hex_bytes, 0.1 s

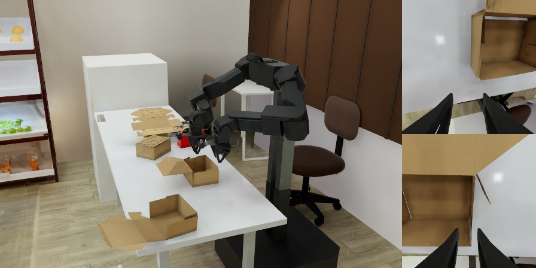R -23 714 1708, -1 100 -3, -35 2 94, 24. L 78 674 1530, -8 97 23, -33 -24 91, 39. Camera 827, 0 34 94, 100 0 0

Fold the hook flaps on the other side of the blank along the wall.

79C88A7518CC8057FE99F8008008008008008009A5
